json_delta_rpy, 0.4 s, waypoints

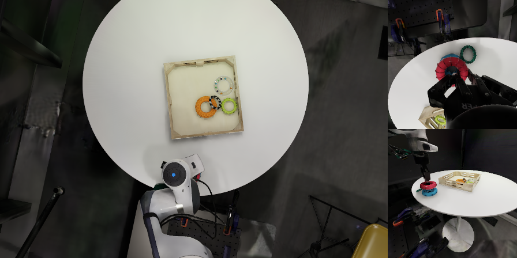R 355 140 59, -3 0 -100, 16 99 -1, 28. Camera 437 101 1479, 6 1 -100, 20 -98 0

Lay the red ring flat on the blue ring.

{"arm": {"position": {"x": -0.9, "y": -2.9, "z": -15.7}, "rotation": {"roll": -0.2, "pitch": -1.5, "yaw": -0.5}, "grip": 0.00}}
